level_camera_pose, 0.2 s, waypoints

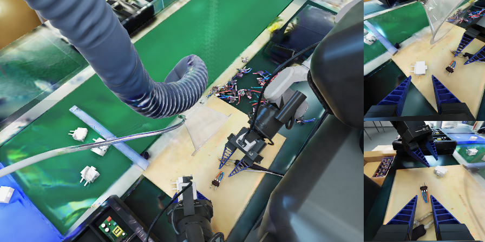R 138 802 301, -61 50 -61, -71 0 70, 36. L 14 791 225, -9 62 78, 99 0 12, 58. Camera 844, 0 86 52, 100 0 0
R534701325439550439429500570036 L504698306491562578599500512058

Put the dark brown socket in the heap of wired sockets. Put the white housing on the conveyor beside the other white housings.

R534701325439550438429500570036 L503698306490562578599500513058
